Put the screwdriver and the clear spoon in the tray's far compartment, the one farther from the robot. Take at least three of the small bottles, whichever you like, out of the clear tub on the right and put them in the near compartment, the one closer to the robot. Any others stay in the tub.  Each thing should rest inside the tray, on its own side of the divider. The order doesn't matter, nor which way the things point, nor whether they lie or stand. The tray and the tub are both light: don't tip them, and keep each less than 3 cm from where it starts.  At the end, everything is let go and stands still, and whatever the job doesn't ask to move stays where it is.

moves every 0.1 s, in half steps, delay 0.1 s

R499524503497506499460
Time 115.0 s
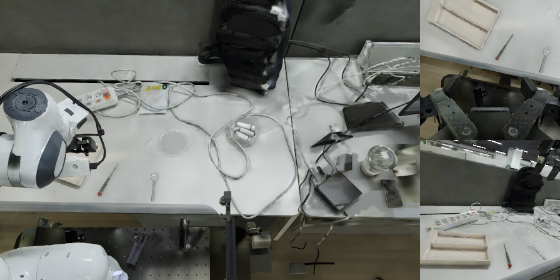C564 R407697333481597514597517516088e421623204

R497548504496512497460
R497574508495518494460
R496590509492524493468
R496598511492526493477
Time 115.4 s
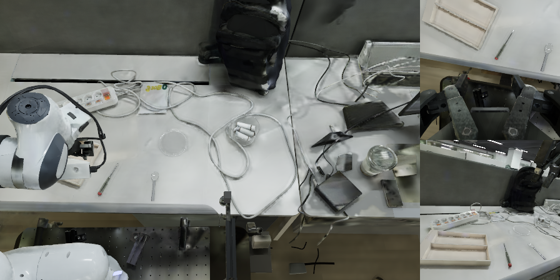C564 R407703333483598513598516512062e420621206

R498600510492528493486
R499602512492528493495
R499600512492528493500
R499600512490528494500
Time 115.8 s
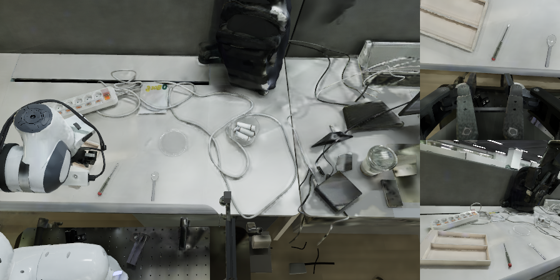C564 R406718334488599511599512499043e418615213

R497600513490528494500
R498602514490528494500
R498602514490528494500
R498604514489528492500
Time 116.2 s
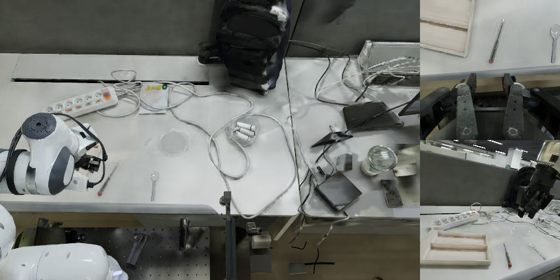C564 R405732335492599508599509486043e415609227

R497606513487528493500
R497606513488528495500
R497606515488528495500
R496606518490528494500
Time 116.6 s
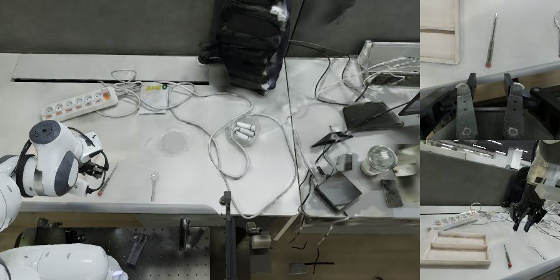C564 R405746335497600505596504474043e412603246

R495602521490526494500
R494578519492520497500
R494570519493512499500
R496560518496506500500
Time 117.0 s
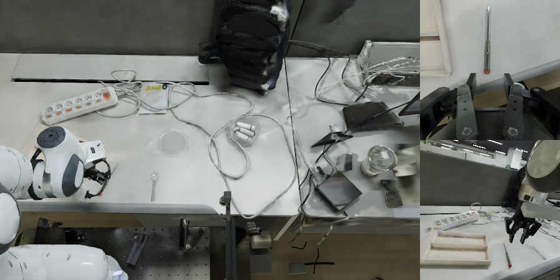C564 R405759336500600501593500463043e410603267

R497554517
R498548514
R497534513
R498528514
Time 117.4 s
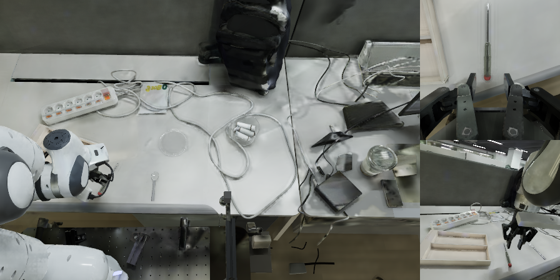C564 R405767336500600500593500462043e411605279

R498524514
R500522513
R504522512
R504522512
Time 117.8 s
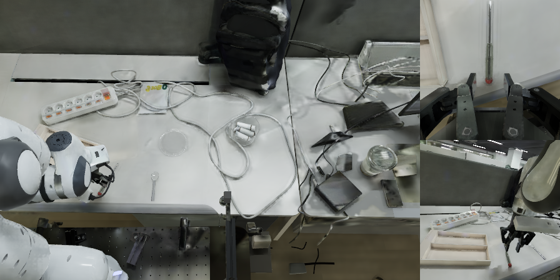C564 R404770336500600499593500462043e411607284

R504522512
R502518513
R499512512
R499506512
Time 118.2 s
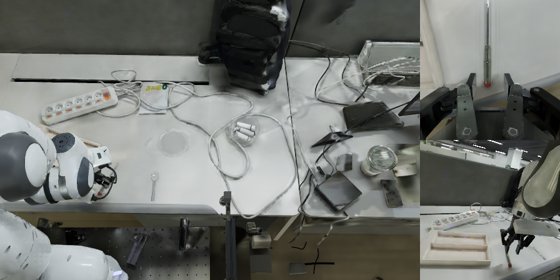C564 R405773336500600499592500462043e412608288

R496502511
R498500510
R497500508
R498500505
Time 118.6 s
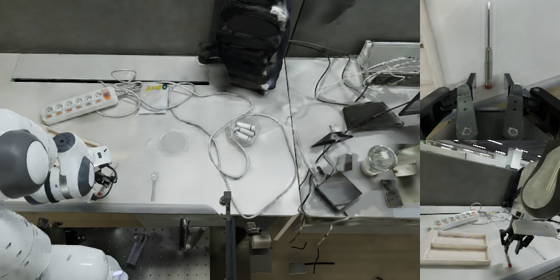C564 R405773337500600499592500462043e412609289

hold
hold
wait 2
R501518497
R499532498
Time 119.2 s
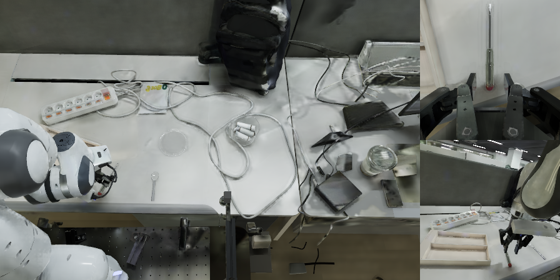C564 R404774338500600500592500461043e412609290

R498534496
R496538497
R497534499
R498528501
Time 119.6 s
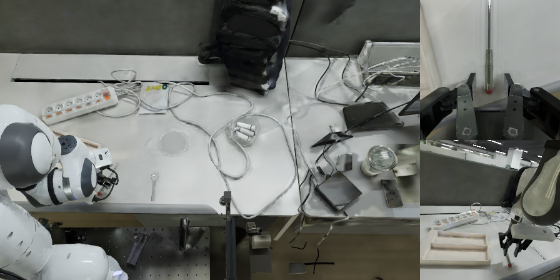C564 R404778337500600500592500461043e411612295

R498526501
R498524501
R498518501
R498516501
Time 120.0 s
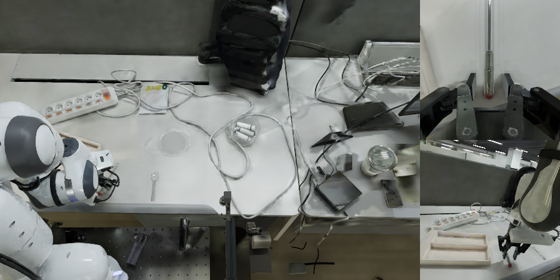C564 R404781337500600499592500461043e410614300

R498514501
R498512501
R498510501
R498508501
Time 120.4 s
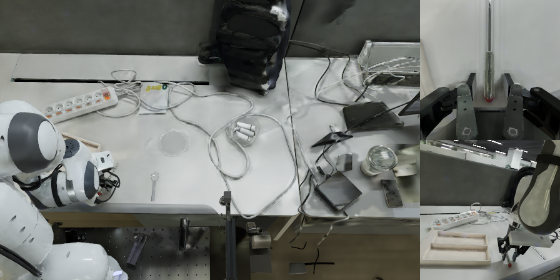C564 R404783337500600499592500461043e410616302

R498506501
R498504501502500499460
R498502501502502499460
R498500501500502500460
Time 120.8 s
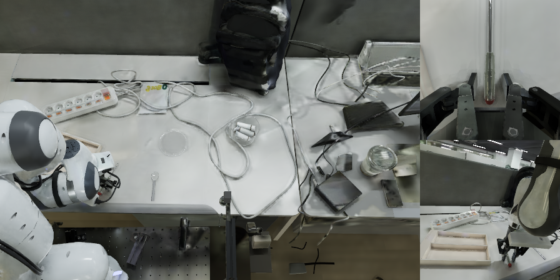C564 R404784337500600499592500461040e409617303

R503502496498502501468
R508504494498502501477
R509504491497502499485
R507504492497500499486
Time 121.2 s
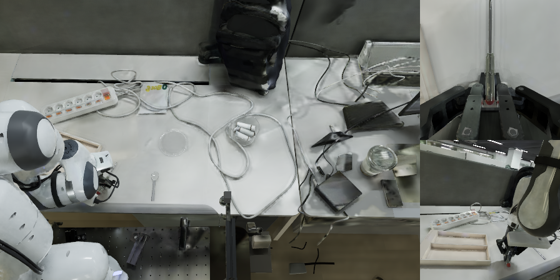C564 R403784338500600501592500461014e408617303

R507504492497500499486
R507504492
R507504492
R507504492
R507504492
R507504492
R507504492
R507504492
R507504492
R507504492
R507504492
R507504492
R507504492
R507480492
R507454492
R507430492497490499490
R505406493498478501490
R502398495500462500490
